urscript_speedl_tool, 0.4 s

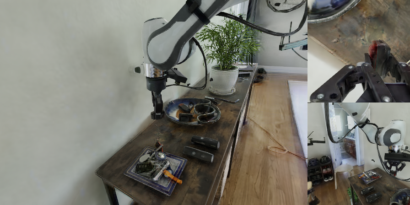R -11 327 568, -4 100 1, 12 1 -99, 32. Camera 437, -4 43 90, 100 8 0

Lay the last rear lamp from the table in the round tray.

speedl(in_tool([0.069, -0.101, -0.002, 0.02, -0.01, 0.46]), a=5)
rq_move(254)
